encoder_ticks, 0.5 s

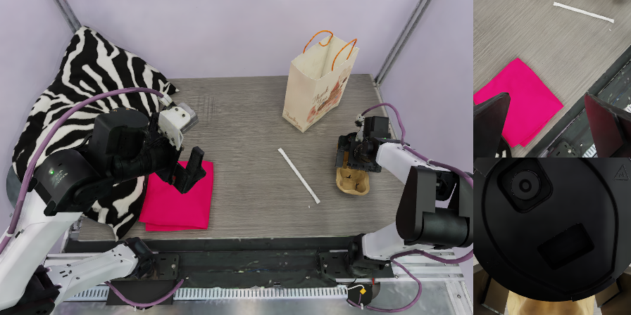R joints -9 88 47 -21 2 1, 314 -357 48, 46 -10 -88, -18 -98 1, 80. L joints -43 57 82 -60 2 1, 181 131 343, 57 -59 -58, -71 -70 1, 87. Camera -110 15 856, 50 2 -87, -1 -100 -3
1942,3048,2579,1812,2066,2063,80,1560,2694,2980,1364,2074,2060,87

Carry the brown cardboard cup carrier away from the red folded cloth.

1941,3066,2574,1858,2060,2056,87,1560,2694,2980,1364,2074,2060,87
